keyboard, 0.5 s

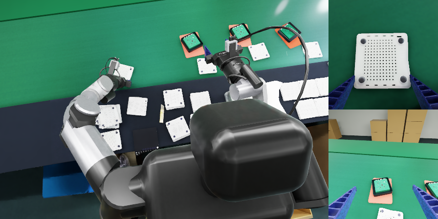R 247 774 508, -30 27 91, 95 -2 32, 103. L -242 1016 440, 14 81 57, 97 1 -25, 100. Camera 1022, 1 97 24, 100 -1 0

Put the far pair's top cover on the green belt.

L> d2 r15 s1 e2 z3
